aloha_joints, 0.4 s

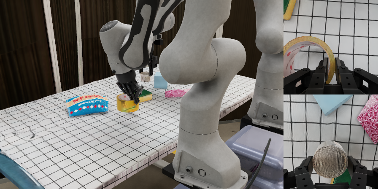R joints 6 20 6 -121 -3 141 57, 566 -130 110, 0 0 -100, -100 -4 0, 53. L joints -17 -1 5 -156 -50 152 76, 383 132 91, 1 -38 -93, -100 -4 1, 12. Camera -432 933 549, 65 -67 -36, -72 -70 0
[-0.304, -0.009, 0.092, -2.722, -0.873, 2.645, 1.321, 0.14, 0.110, 0.349, 0.103, -2.110, -0.055, 2.455, 0.991, 0.63]

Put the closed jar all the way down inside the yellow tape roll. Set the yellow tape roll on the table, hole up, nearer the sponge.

[-0.385, 0.010, 0.006, -2.734, -1.004, 2.722, 1.292, 0.00, 0.110, 0.349, 0.103, -2.110, -0.055, 2.455, 0.991, 0.16]
